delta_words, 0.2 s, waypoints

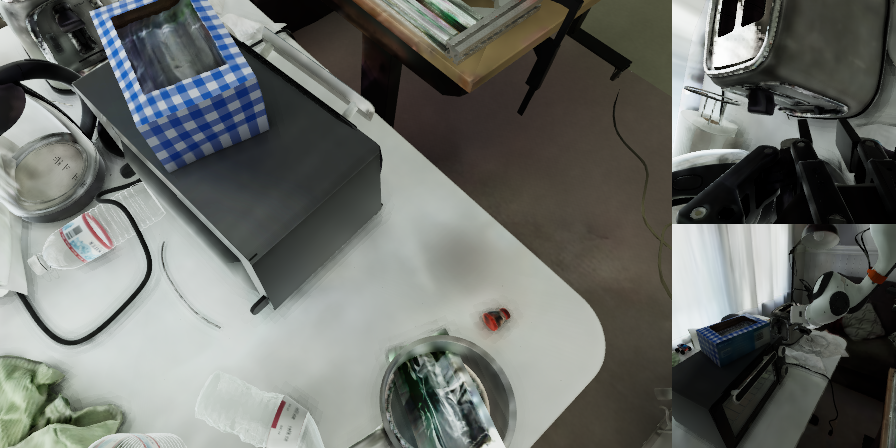R -333 442 655, -80 59 -8, 46 70 55, 25. Camera 610, -1 89 45, 100 2 0

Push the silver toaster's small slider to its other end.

done
